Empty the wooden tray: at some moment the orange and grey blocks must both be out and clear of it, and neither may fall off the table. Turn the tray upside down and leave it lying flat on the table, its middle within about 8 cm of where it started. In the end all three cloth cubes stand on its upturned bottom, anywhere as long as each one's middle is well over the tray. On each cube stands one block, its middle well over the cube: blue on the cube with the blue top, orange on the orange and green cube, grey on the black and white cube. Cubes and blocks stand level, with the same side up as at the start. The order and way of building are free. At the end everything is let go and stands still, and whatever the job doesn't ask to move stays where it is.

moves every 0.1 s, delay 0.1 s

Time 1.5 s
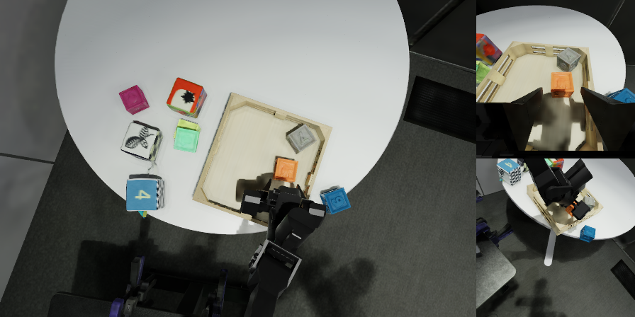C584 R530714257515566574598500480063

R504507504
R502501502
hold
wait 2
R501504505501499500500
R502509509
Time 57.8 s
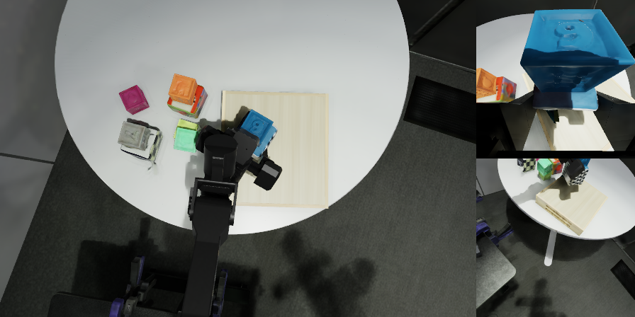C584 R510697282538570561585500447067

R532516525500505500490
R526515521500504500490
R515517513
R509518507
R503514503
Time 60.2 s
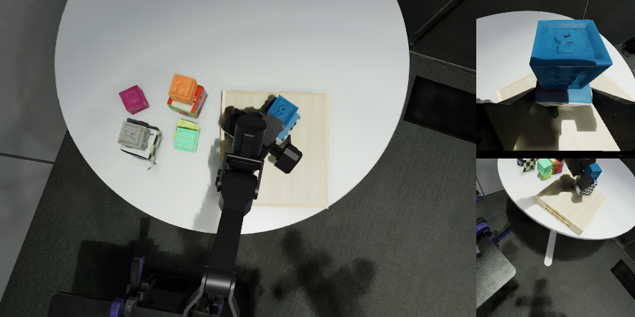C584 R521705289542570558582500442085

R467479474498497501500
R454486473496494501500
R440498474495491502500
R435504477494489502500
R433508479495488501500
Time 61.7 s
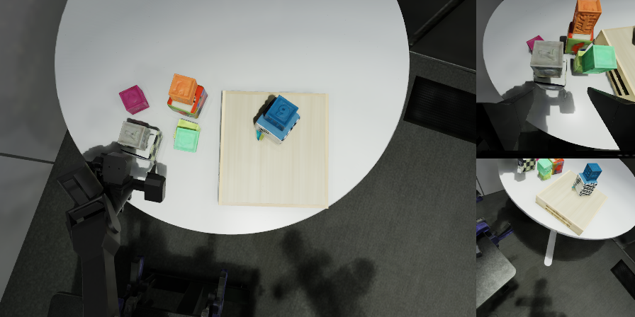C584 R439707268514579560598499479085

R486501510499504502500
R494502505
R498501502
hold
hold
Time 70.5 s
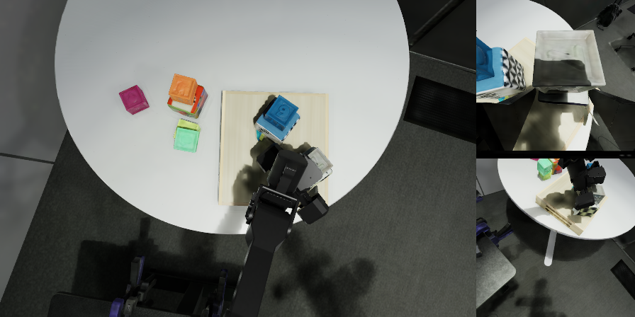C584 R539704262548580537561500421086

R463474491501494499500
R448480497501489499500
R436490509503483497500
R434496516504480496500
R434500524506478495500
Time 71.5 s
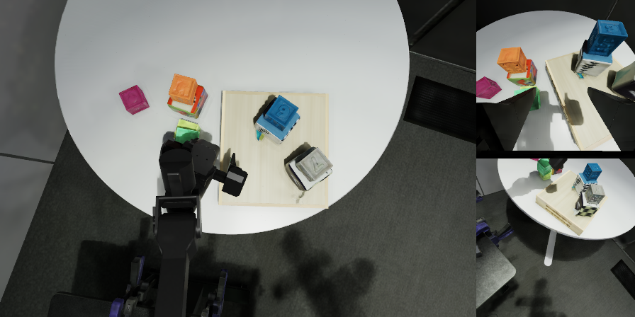C584 R485697278527569567593500463086

R460518546501491500500
R464519542500493500500
R473515535500496500500
R478513529499497500500
R486509520
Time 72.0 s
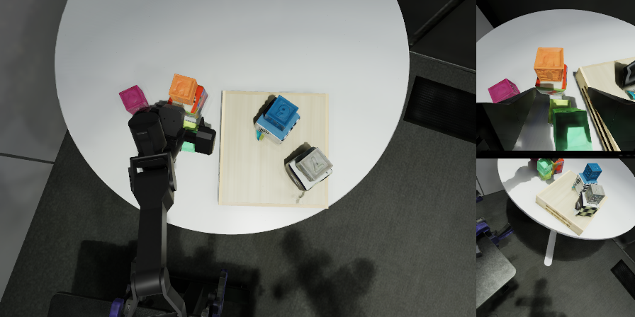C584 R467706298518568571597500475086

R490507513
R495503506
R498501502
hold
hold
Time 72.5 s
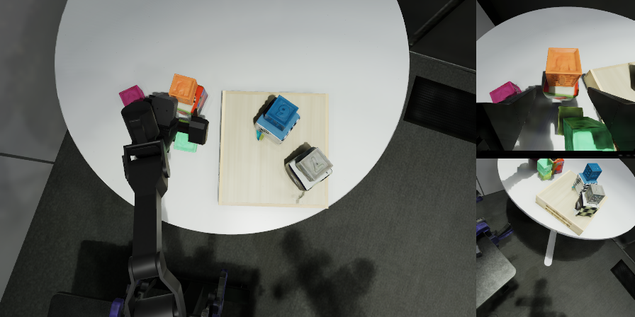C584 R464709303518569570597499476086

hold
R502505505
R504510510
R506517516
R506520521
R505520520
R504517516
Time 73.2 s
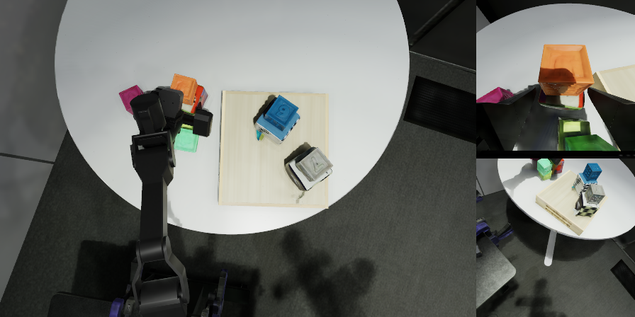C584 R466716310518569570597500475086

R502512512
R501508509
R501503504
hold
hold
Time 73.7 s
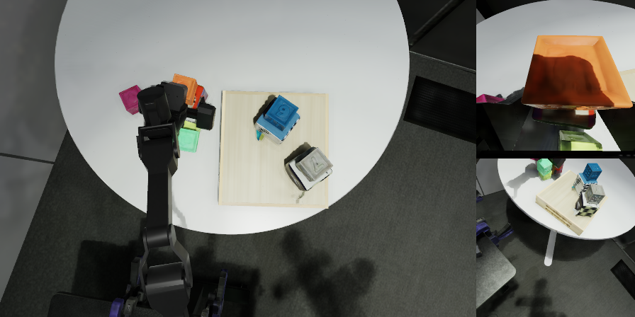C584 R467721314518569570597500476086

hold
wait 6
R500500501500500500464
R501500500500500500464
R500501500500500500478
R501501500500500500486
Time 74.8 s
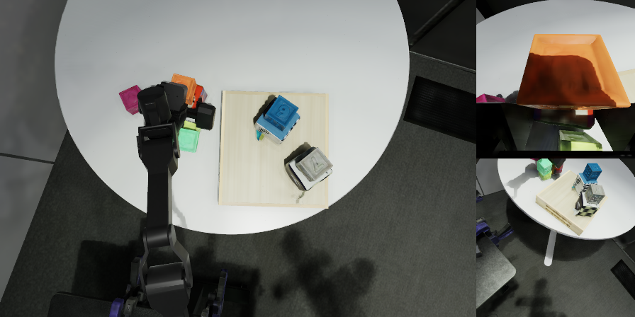C584 R467721314518569570597500476065

R501500500500500500486
R499499500500500500486
hold
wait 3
R500495499
R501488498
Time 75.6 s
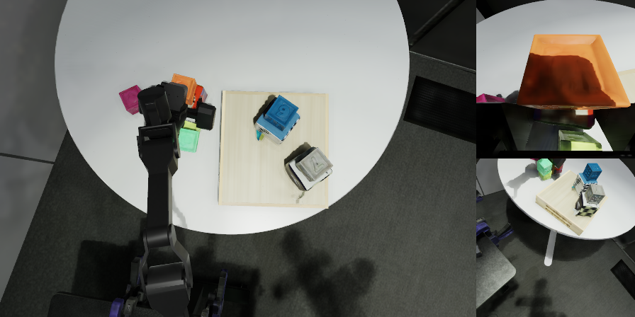C584 R467721314518569570597500476065

R501476497
R501470496
R502463495
R503458495
R506451491
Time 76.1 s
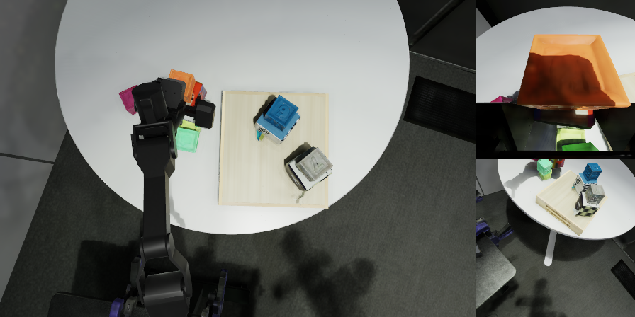C584 R468706312518570570597499476065

R510445486
R520455475
R528466466500502500490
R534480459500503500490
R535489456500504500490
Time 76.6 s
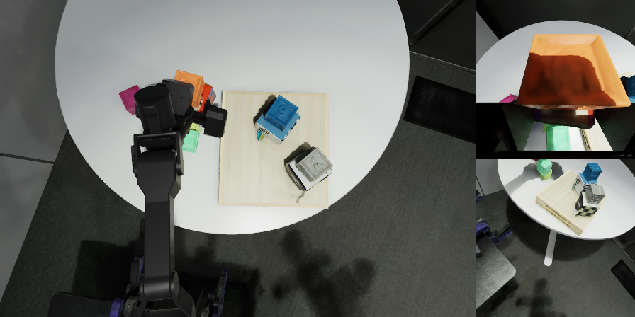C584 R479686299520570569596500473065

R537497456500505500490
R537504456500506500490
R535515458500506500490
R534524461500506500490
R529530467500505500490
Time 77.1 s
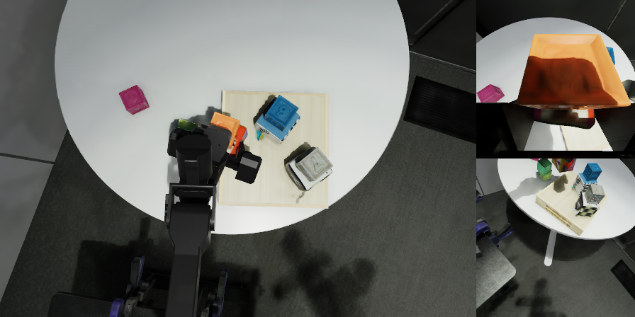C584 R497690278526570567593500464065

R525533473500505500490
R519530479501504500490
R515527484501503500490
R509523491
R504520496
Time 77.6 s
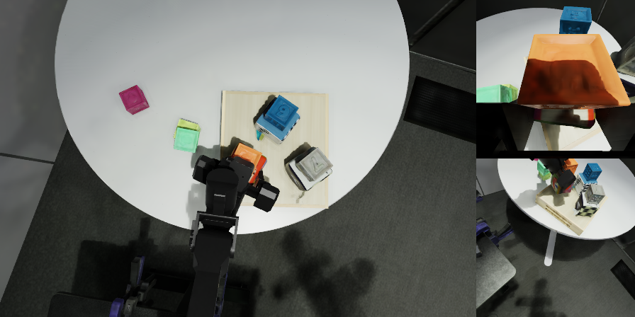C584 R506703268530569566591500458065

R500514499
R499508500
R499503501
hold
hold
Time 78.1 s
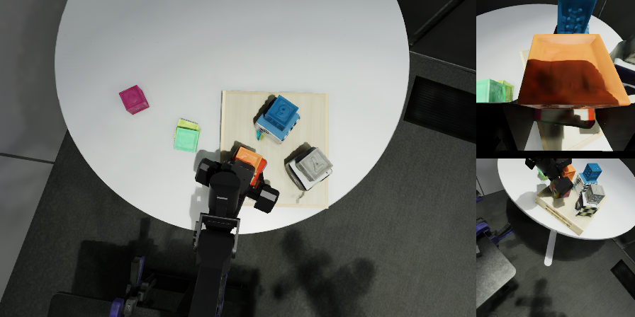C584 R506708267530569566591500458065

hold
R500500500500500500522
R500500500500500500522
R500500500500500500517
hold
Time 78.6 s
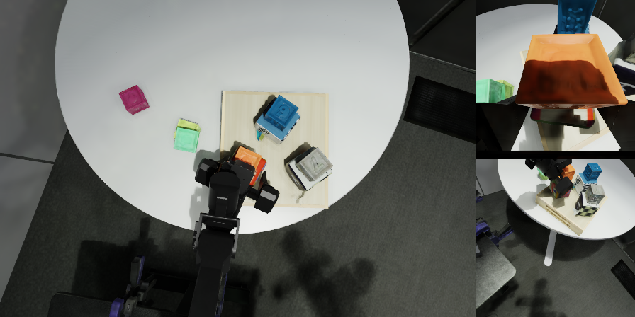C584 R506708267530569566591500458088

hold
hold
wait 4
R498494495
R496488490
R492480482
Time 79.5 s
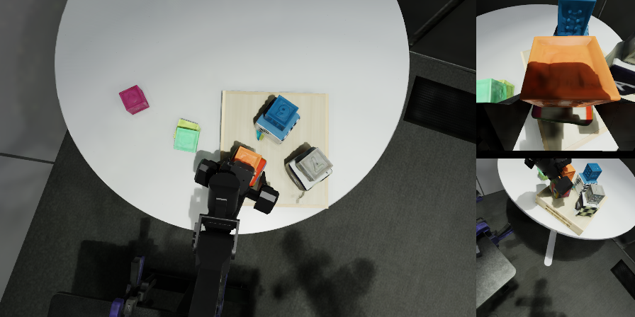C584 R505706266530569566591500458086

R490475476
R489466468
R489459463
R491458463
R493461464
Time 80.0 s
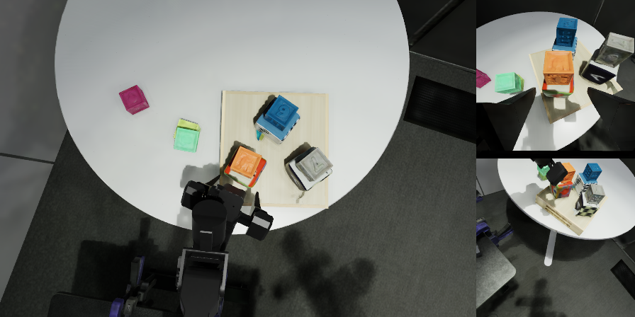C584 R500688251530569566591500459086

R494467470
R495473475
R497482483
R498487489
R500494495
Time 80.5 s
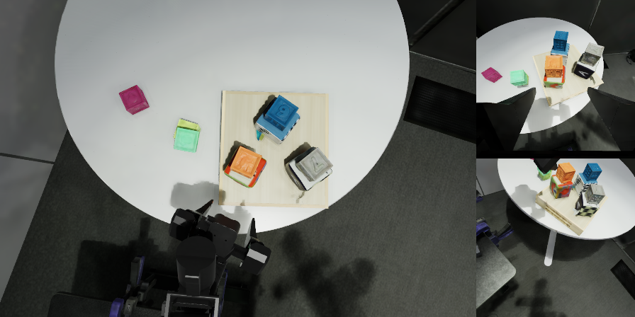C584 R498675240530569566591500459086

R500497498
hold
hold
hold
hold
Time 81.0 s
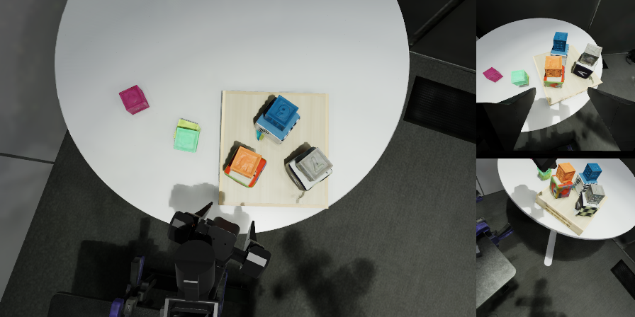C584 R498675240530569566591500459086

hold
hold
hold
hold
hold
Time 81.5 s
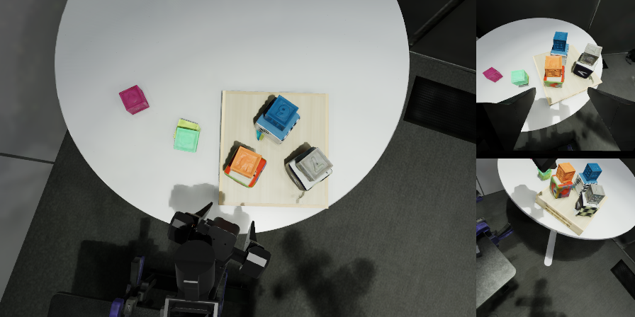C584 R498675239530569566591500459086

hold
hold
hold
hold
hold
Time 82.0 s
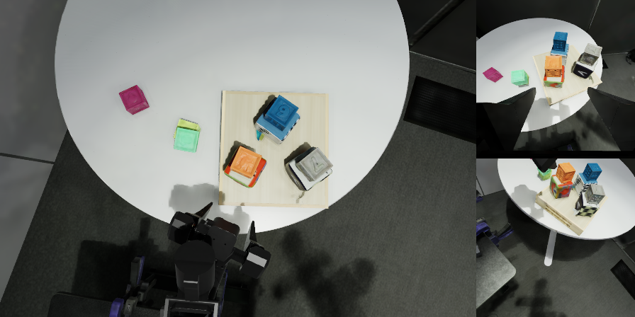C584 R498675239530569566591500459086

done
